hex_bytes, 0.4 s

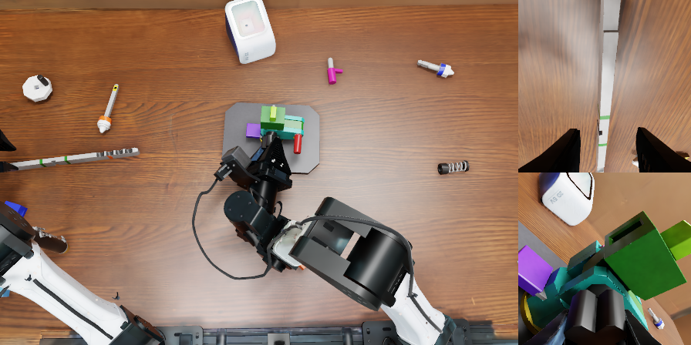R 25 822 326, 21 10 97, 58 -81 -4, 31. L -497 821 299, 23 96 19, -18 -15 97, 37. Camera 896, 0 95 31, 100 0 0

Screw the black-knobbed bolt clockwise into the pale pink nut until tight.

8017FD8048558049C0CBC800800800800800800A2A
